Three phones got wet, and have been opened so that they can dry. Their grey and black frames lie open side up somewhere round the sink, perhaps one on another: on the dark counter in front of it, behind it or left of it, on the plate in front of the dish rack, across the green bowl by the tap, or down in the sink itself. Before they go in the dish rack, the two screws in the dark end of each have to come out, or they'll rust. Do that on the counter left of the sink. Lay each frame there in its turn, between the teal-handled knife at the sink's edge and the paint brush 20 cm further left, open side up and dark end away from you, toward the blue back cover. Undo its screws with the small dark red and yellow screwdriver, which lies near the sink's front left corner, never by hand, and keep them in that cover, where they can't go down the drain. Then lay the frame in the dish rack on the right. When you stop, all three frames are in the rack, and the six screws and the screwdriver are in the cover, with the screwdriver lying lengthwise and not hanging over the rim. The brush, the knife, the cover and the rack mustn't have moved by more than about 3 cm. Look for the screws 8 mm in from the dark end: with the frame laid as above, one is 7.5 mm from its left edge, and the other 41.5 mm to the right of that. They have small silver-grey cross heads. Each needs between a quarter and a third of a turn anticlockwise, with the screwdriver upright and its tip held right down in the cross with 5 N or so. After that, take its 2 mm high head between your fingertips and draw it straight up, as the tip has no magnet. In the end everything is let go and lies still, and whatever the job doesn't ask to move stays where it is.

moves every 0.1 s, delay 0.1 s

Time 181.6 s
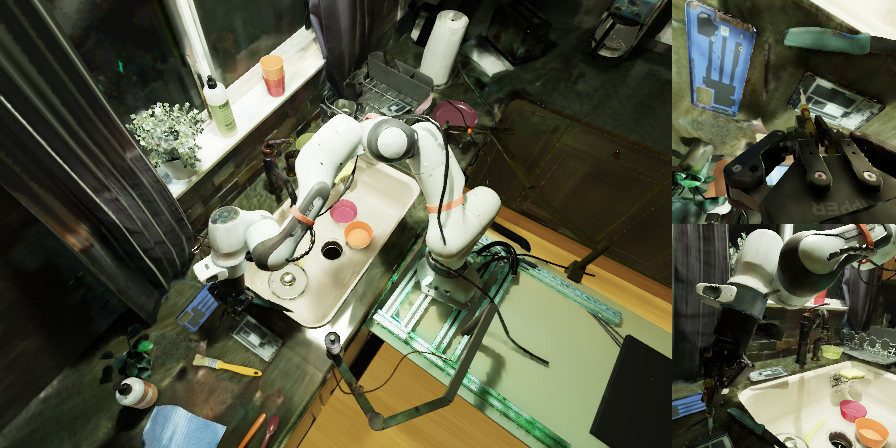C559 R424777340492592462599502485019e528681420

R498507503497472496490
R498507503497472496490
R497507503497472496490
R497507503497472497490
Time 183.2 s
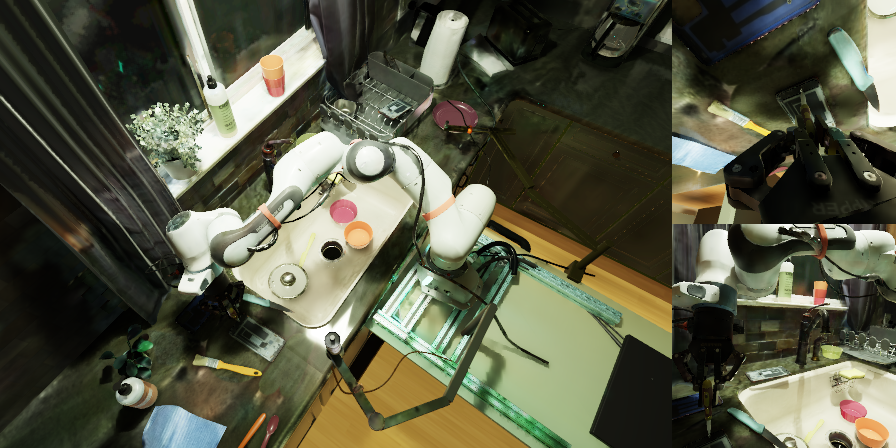C559 R424777339521591465587499549019e517695413

R495507509499497499490
R495507509499497499490
R495507509499497500490
R495507509499497500490
R495507509499497500490
R495507509499497500490
R496506507499498500490
R497504506499499500490
R497502505499501500490
R498501503499503500490
R498500503499504500490
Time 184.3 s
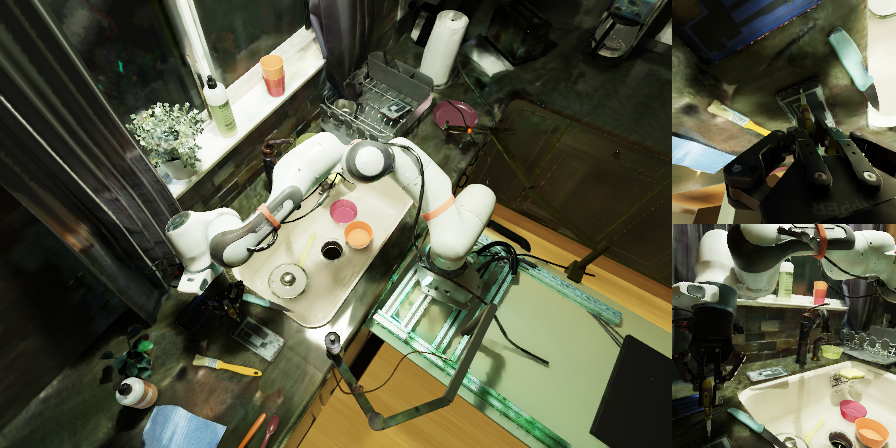C559 R424777339521591465587499549019e517696413

R498499503499504500490
R499499503499503500490
R499499504
R500499505
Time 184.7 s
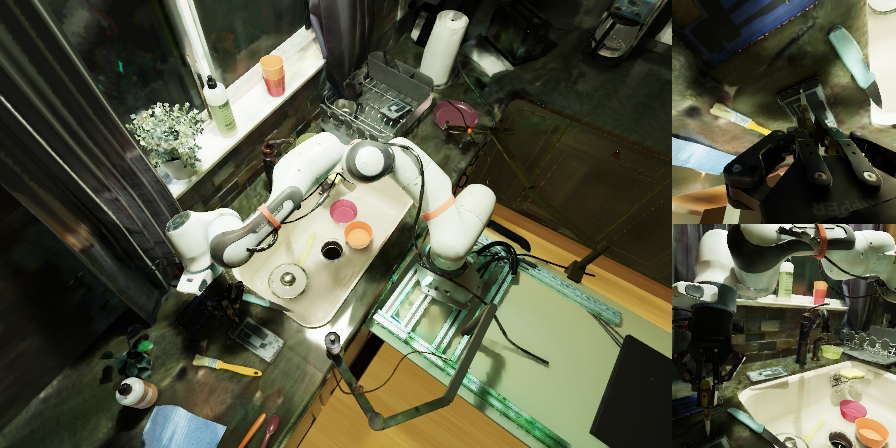C559 R424777338520591465588498547019e517695413

R500499505
R500499505
R500499505
R500499505
R500499505
R500499505
R500499505
R500499505
R500499505
R500499505
R500498504
R500496503
R500494503
R500491502
R500488502
R500485502
R499485503
R499485503
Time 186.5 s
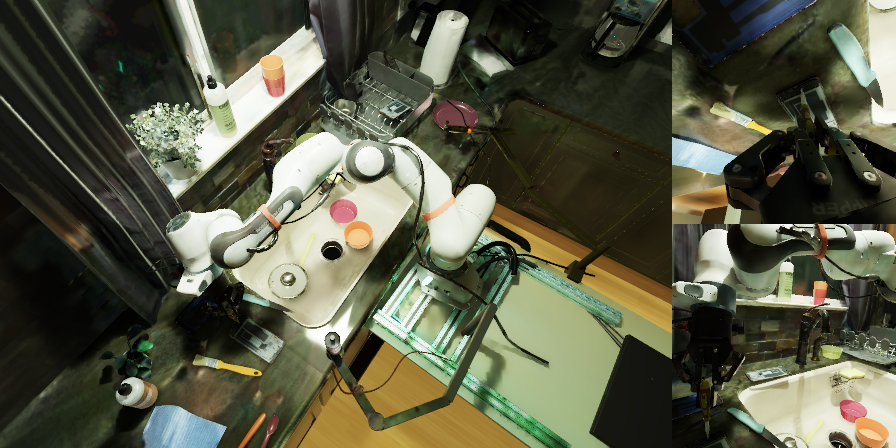C559 R424777338521591465589498546019e517695413

R499485504
R499485504
R499485504
R499485504
R499485504
R499488504
R500492504
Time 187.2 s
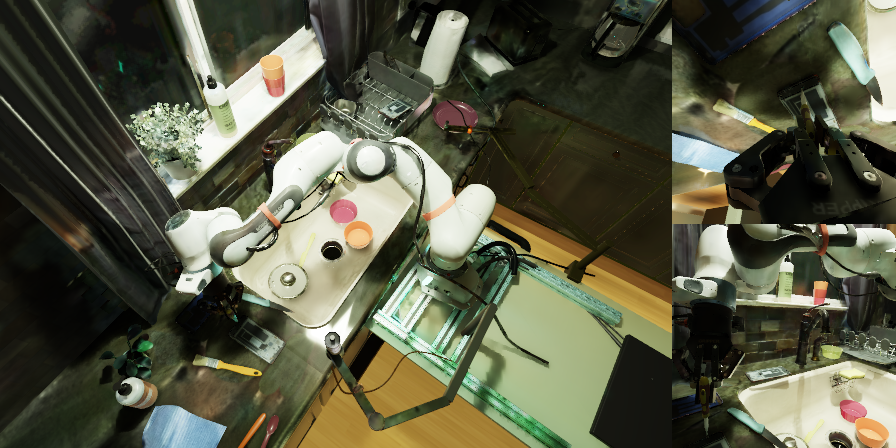C559 R423774338519591464589499545019e517694413

R502497503
R503501501
R503503500
R503503499
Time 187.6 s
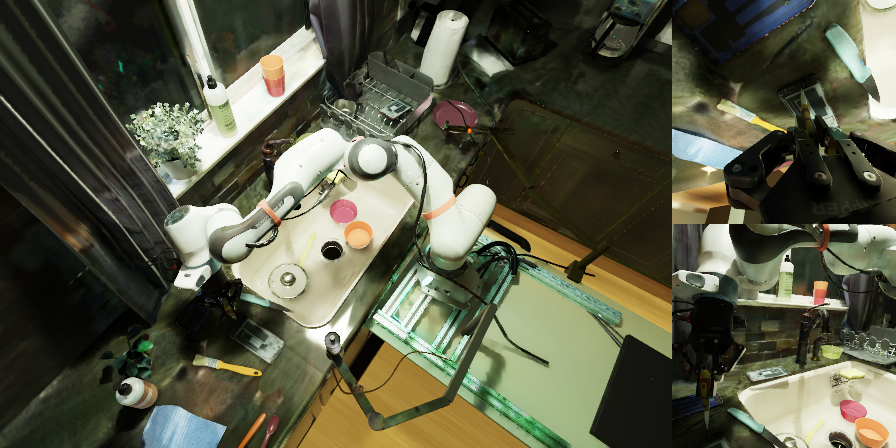C559 R423773339519591464589499545019e518693413

R502502499
hold
hold
hold
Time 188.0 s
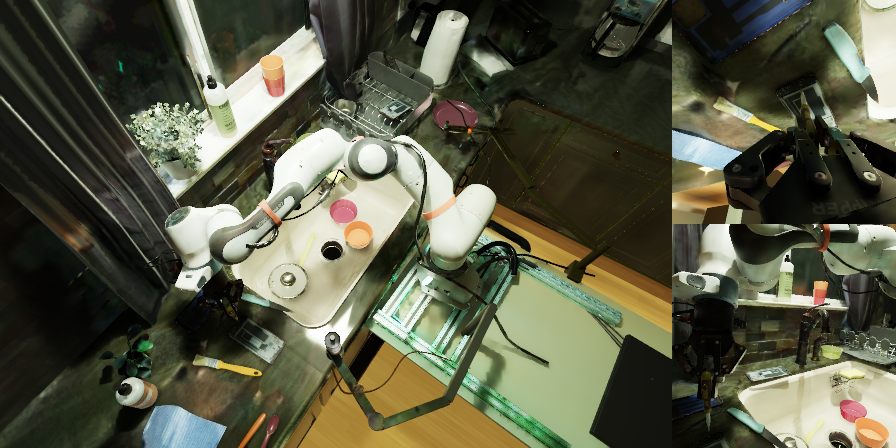C559 R424773339520591464589499546019e518693413

hold
R497500497503508499490
R496499495506515498490
R495498492509522497490
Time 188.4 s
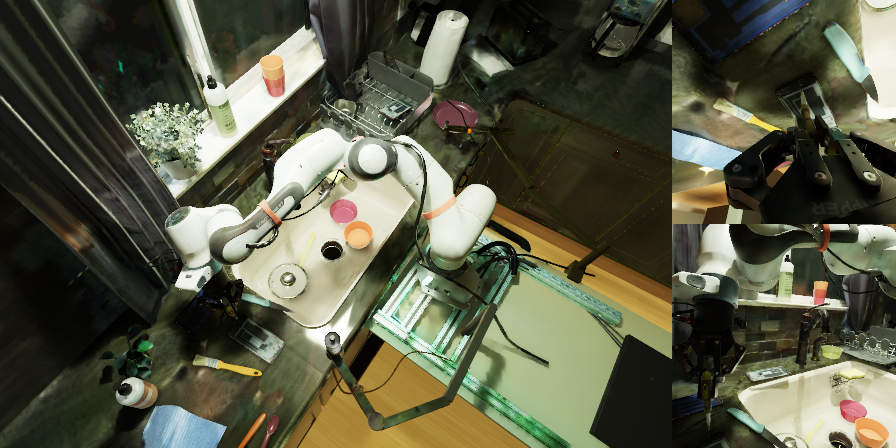C559 R424773339520591464591497542019e518693413

R493497490512526498490
R491497490513527499490
R491496492514528500490
R491496494513529500490
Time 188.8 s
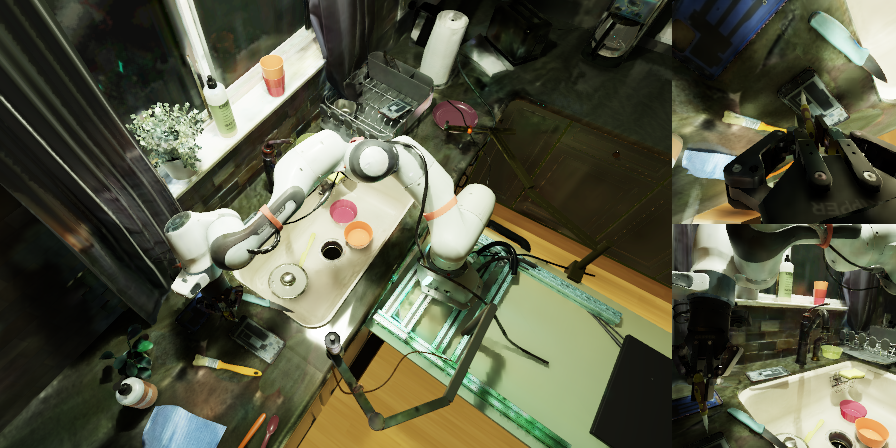C559 R423773335516593468597490520019e518690410

R491497495513529501490
R490498496512529501490
R490499496512529501490
R490499496511530502490
